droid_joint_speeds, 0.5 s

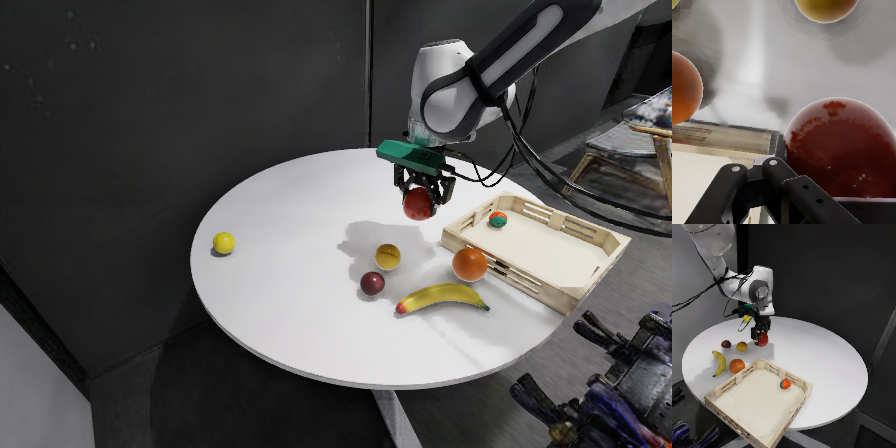R joints -14 35 15 -106 -13 140 88, 648 -4 107, 2 0 -100, 98 19 2, 70. Camera 207 530 533, 68 -46 -57, -58 -81 -4

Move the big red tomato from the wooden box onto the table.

[0.07, 0.26, -0.07, 0.13, -0.04, 0.13, 0.03, 0.66]
